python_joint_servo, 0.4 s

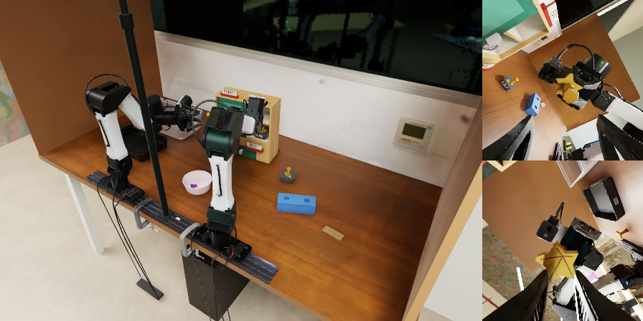R joints 16 92 60 8 -71 98, 331 9 275, 3 99 -13, -52 -10 -85, 27. L joints 1 88 26 75 66 -75, 316 94 256, 39 -91 10, -44 -9 89, 61. Camera -598 -742 901, 67 47 -57, 57 -82 -1
right.servo_j([0.274, 1.614, 1.048, 0.134, -1.241, 1.708])
right.gripper.move(0.027)
left.servo_j([0.010, 1.535, 0.451, 1.304, 1.151, -1.302])
left.gripper.move(0.061)

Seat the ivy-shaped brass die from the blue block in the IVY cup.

right.gripper.move(0.000)
left.servo_j([-0.069, 1.551, 0.521, 1.262, 1.067, -1.240])
left.gripper.move(0.060)
